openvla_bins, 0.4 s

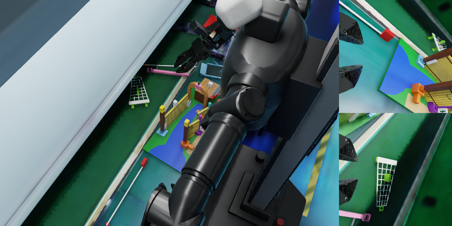R 35 -196 1468, -73 55 42, -24 -77 59, 28. L -8 274 1257, -27 -30 91, 93 14 33, 35. Camera 1265, 0 -56 -83

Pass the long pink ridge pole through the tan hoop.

127 118 164 129 146 145 78 113 143 117 117 134 154 98
